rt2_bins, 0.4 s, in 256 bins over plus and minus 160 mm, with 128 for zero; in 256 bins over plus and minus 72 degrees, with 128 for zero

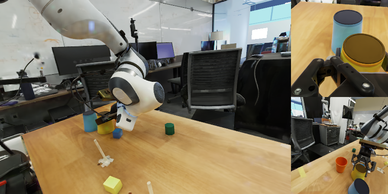R 516 152 59, -25 87 -42, 96 27 -1, 64. Camera 289 -464 331, 60 75 -29, 76 -64 -10

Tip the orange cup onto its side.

0 128 124 132 128 128 128 0
